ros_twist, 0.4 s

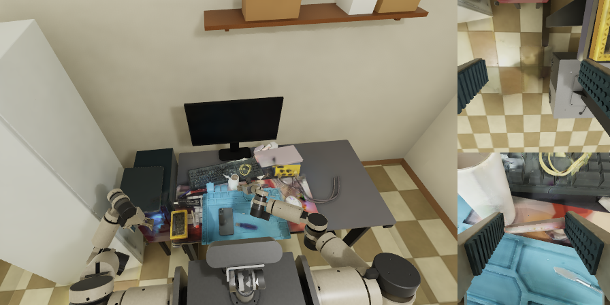R 630 -92 66, 65 14 -74, 22 -98 0, 55. L 384 438 124, -1 -4 -100, -1 -100 4, 76. Camera -122 31 1206, 66 -3 -75, -8 -100 -3

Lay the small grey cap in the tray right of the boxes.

right_twist: {linear: {x: -0.067, y: 0.126, z: 0.010}, angular: {x: 0.09, y: -0.15, z: 0.00}}
right_gripper: {position: 0.049}
left_twist: {linear: {x: 0.000, y: 0.000, z: 0.000}, angular: {x: 0.00, y: 0.00, z: 0.00}}
left_gripper: {position: 0.076}
